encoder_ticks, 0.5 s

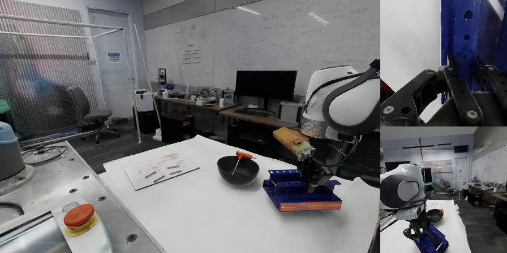R joints 13 5 -20 -145 1 150 121, 457 -60 108, -1 1 -100, 78 -63 -1, 26. Camera 319 519 472, 72 -61 -32, -65 -76 -2
2195,2101,1815,401,2056,3751,3426,26

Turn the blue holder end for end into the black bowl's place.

2183,2165,1802,405,2106,3813,3584,0
